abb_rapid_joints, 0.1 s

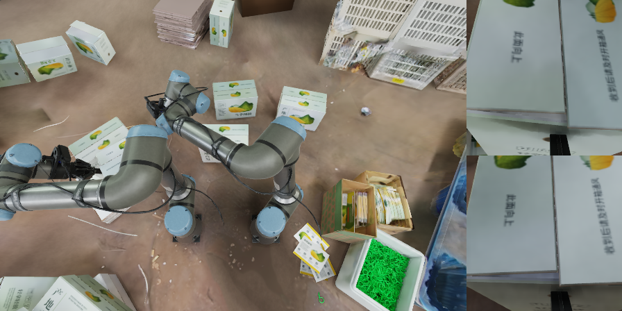R joints -38 -107 -84 -73 127 -73, 366 315 299, -42 46 -78, 79 61 -7, 0. L joints 2 -93 -91 -123 75 146, 189 546 300, 29 -58 -76, -78 -60 17, 0. Camera -175 -43 1151, 46 1 -89, 1 -100 0
T_ROB_R: MoveAbsJ [-38.2,-106.6,-84.3,-73.1,127.2,-72.6], vmax, fine, tool0;
T_ROB_R: g_MoveTo 0.2;
T_ROB_L: MoveAbsJ [2.5,-92.8,-90.9,-122.5,74.9,146.1], vmax, fine, tool0;
T_ROB_L: g_MoveTo 0.1;

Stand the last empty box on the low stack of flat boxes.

T_ROB_R: MoveAbsJ [-37.2,-108.3,-83.6,-72.1,128.0,-73.3], vmax, fine, tool0;
T_ROB_R: g_MoveTo 0.1;
T_ROB_L: MoveAbsJ [3.9,-93.9,-91.0,-121.8,74.8,146.4], vmax, fine, tool0;
T_ROB_L: g_MoveTo 0.4;
